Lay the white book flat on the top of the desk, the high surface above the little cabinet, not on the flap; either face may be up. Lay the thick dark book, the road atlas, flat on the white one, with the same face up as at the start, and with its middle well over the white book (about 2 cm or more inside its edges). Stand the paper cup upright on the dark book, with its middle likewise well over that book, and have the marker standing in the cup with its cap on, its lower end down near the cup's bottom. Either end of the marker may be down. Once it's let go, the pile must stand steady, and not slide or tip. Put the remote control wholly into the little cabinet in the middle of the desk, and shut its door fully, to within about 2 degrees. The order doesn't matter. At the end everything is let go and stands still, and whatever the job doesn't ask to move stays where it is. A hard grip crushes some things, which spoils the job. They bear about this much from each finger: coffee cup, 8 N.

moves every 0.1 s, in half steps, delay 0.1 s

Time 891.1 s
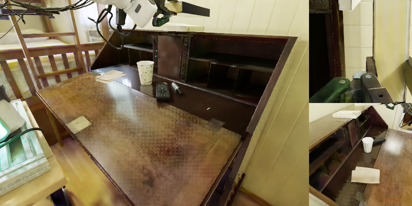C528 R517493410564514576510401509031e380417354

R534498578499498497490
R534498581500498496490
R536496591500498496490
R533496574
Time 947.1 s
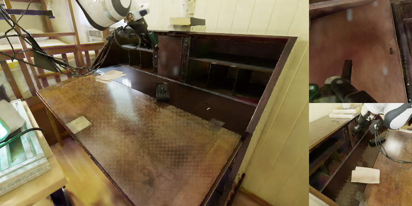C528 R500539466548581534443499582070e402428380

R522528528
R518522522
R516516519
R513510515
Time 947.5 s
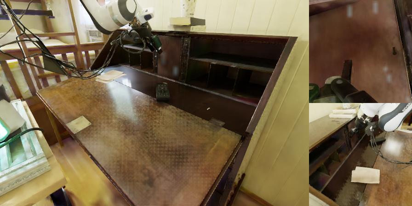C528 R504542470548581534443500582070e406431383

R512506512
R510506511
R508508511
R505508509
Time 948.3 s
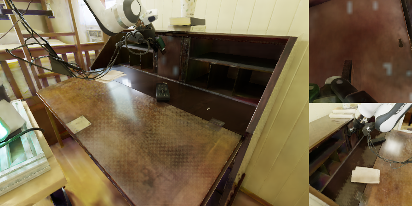C528 R508543472549580534444499583070e408434385

R494504504
R493504505
R494504504
R494504504
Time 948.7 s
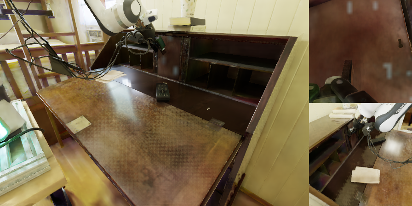C528 R507543472549581534444499583070e408434385

R495502502
hold
hold
hold
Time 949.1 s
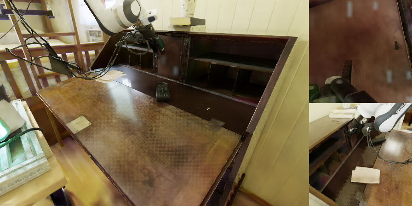C528 R507543472548581534443499582070e409434385

hold
R503500493
R508500488
R511500485
R515500483
R515500483
R512500484
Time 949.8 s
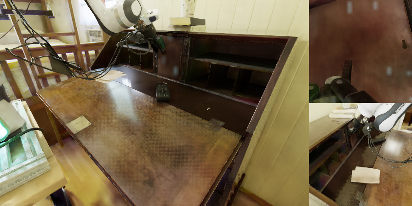C528 R509543470548581533444500583070e409434384

R502500481
R497500474
R490500462497502501500
R482500449
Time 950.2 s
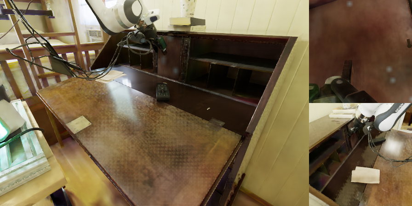C528 R509543470548581534443500582070e409434383

R476500440496502503500
R473500432
R474498430496502505500
R480498440
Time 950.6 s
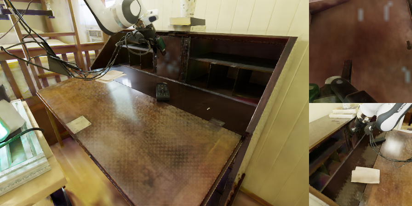C528 R507544467547582533443500582070e409432382

R483496443
R487496445
R487496445
R487496445
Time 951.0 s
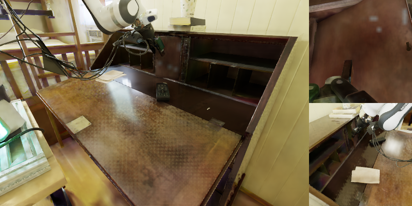C528 R505544464546583533443500582070e407431380

R487496443497502501500
R489496448
R491494454
R495494460
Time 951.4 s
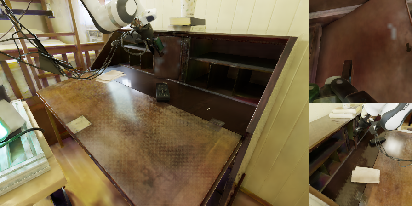C528 R504544461546583532443500582070e407430379

R495494464
R496494467
R498494468
R499494471
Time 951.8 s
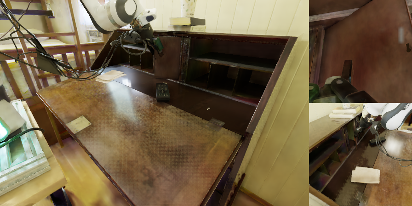C528 R504544460545583531443500582071e406429378

R500494478
R502494486
R504494491
R503494493
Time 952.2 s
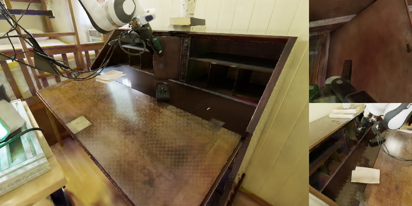C528 R503544457545584531443500582070e405429377

R504492495
R504492495
R504492495
R504492497
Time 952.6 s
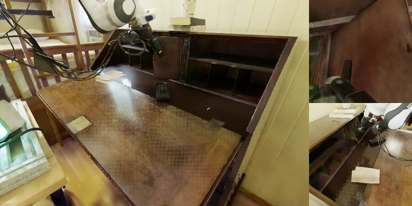C528 R503544457545584531443500582071e405429377

R503494499
R502496501
R497498505
R494500508
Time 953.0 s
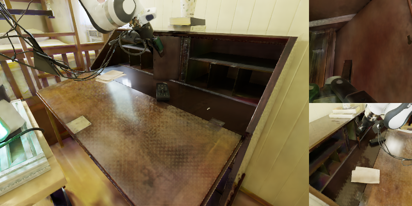C528 R505543455546583531444500583070e405428376

R490500511
R490502511
R490502511
R490502511
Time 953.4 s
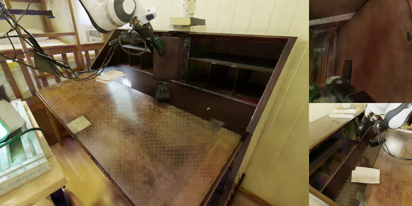C528 R505543456546583531444500583070e405428376

R492502507
R465504508496486505510
R438504508493472505510
R438504504491472505507
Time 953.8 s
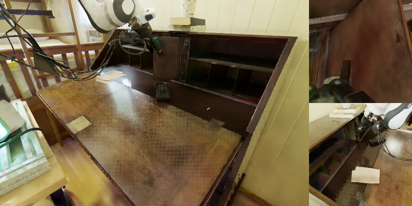C528 R501543459544584533439500579081e405428375

R463506462488468506500
R488508428487468505500
R504506427489474504500
R510506427492478503500
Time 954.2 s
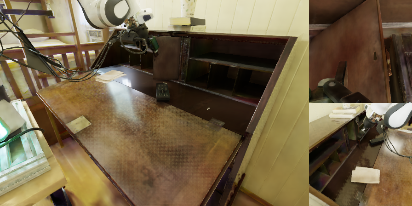C528 R496545455536586536427502568080e405427369

R511510426491474505500
R511512421490468506500
R516512421490468506500
R525514416492466507500
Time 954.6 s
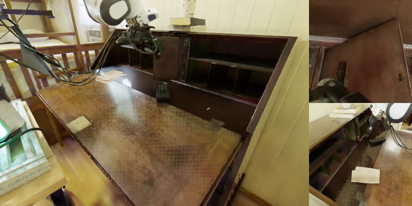C528 R498546441529589535417505555080e407426359

R526516417492464507500
R525514425497466507500
R529512425497464507500
R531508426498464508500
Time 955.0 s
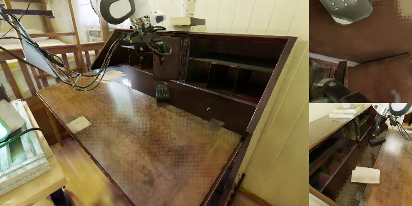C528 R499550428521592534409506541080e409427351

R533504431498466508500
R538500430498464508500
R538500430499464506500
R539500432497466505500
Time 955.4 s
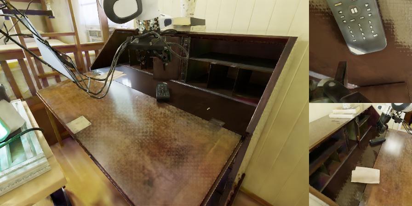C528 R501552416511594533403503524080e411428344

R534496452498474504500
R533496458499478502500
R531496464499480502500
R530496461499482502500
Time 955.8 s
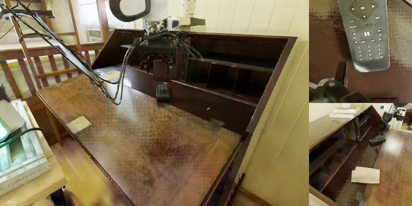C528 R503554409505594533401502512080e413430339

R530496461499486502500
R531498464499488502500
R529498467497490501500
R528498469497490501500
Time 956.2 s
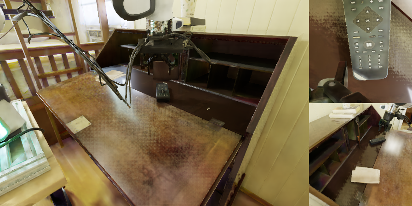C528 R504554405502595532400500505080e414431337

R528498469497492501500
R528498469497492501500
R528498469498494499500
R527498475
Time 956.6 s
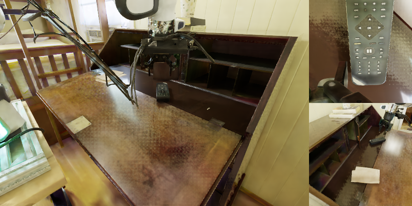C528 R505554403500595531400500500080e414432336

R526496479
R524496483
R524496483
R524496483
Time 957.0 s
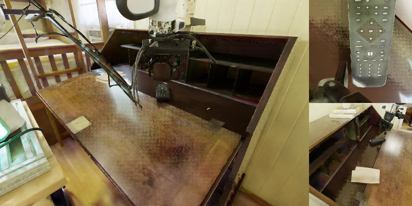C528 R505554402500595531400500499080e415433335

R524496483
R520496485
R515498492
R507500499
